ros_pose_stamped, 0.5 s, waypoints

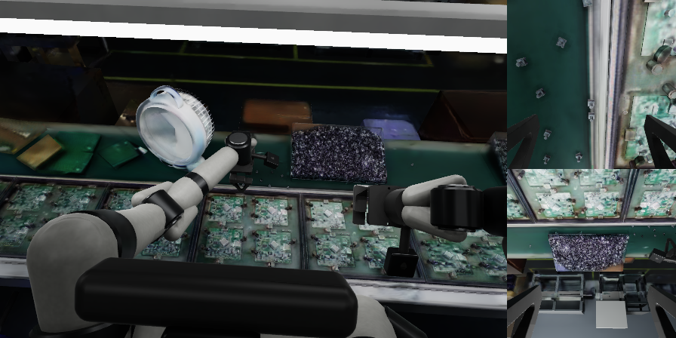R 280 -254 336, 57 -2 -82, 2 100 -1, 89. L 569 36 50, 0 -1 -100, -100 1 0, 89. Camera -74 -25 826, 66 3 -75, 6 -100 1
right_pose: {position: {x: 0.2798, y: -0.2543, z: 0.3364}, orientation: {x: 0.009, y: 0.955, z: -0.008, w: 0.296}}
right_gripper: {position: 0.0893}
left_pose: {position: {x: 0.5694, y: 0.0360, z: 0.0503}, orientation: {x: 0.704, y: -0.710, z: 0.001, w: 0.004}}
left_gripper: {position: 0.0889}

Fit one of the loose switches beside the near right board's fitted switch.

left_pose: {position: {x: 0.5697, y: 0.0329, z: 0.0515}, orientation: {x: 0.700, y: -0.714, z: 0.001, w: 0.002}}
